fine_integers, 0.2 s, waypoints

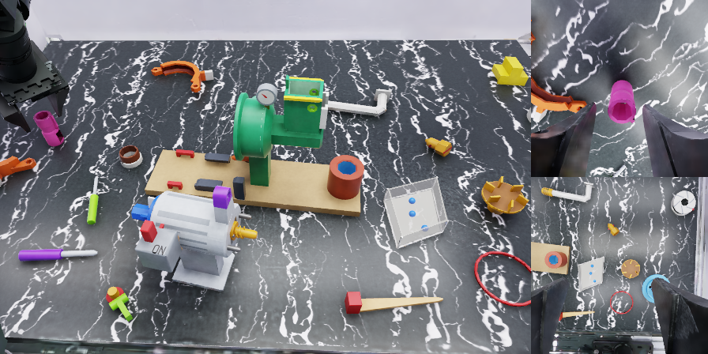R 289 -276 336, 74 3 -67, 3 -100 0, 91. L 399 411 65, 31 37 -87, 75 -66 -2, 51. Camera -104 -8 483, 67 5 -74, 6 -100 -2
28921,-27607,33576,-28601,-481,-12647,9080,39860,41083,6549,-25936,-11656,-6631,5068

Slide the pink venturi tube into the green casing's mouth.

28847,-27538,33480,-28585,-464,-12680,9080,40387,41284,5719,-26145,-11538,-6862,5046
